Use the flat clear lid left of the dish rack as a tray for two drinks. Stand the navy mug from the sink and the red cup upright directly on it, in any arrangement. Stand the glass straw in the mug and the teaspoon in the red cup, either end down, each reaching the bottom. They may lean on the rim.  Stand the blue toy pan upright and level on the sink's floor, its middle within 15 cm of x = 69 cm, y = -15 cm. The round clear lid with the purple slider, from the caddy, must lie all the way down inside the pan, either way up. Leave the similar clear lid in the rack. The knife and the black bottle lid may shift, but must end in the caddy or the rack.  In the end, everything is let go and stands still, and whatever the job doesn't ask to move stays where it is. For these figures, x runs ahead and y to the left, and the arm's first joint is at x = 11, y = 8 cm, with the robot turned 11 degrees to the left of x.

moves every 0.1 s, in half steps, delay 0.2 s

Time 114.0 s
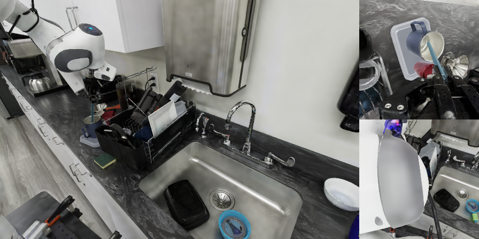C531 R397585440463587533436450558010e398478314

R487534517
R487532517
R487530515
R489526515
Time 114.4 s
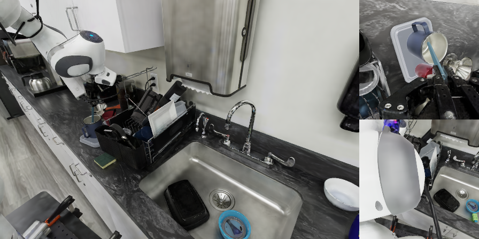C531 R396590442463587533436450558010e398479317

R489524515
R489522515
R489522515
R489518515
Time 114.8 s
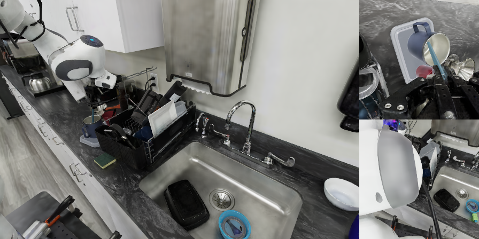C531 R395593442463587533436450558010e398480319

R491512513
R493508514
R493506514
R493504514
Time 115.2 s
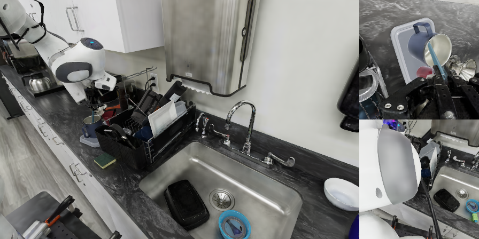C531 R395595442463587533436450559010e398480321

R493504514
R495504514
R497502512
R501502510
R504500506
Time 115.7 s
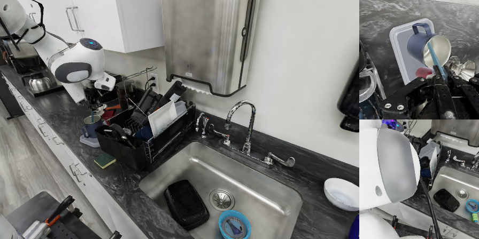C531 R394596443463587533435450558010e397480321

R504500502
hold
hold
R498498496
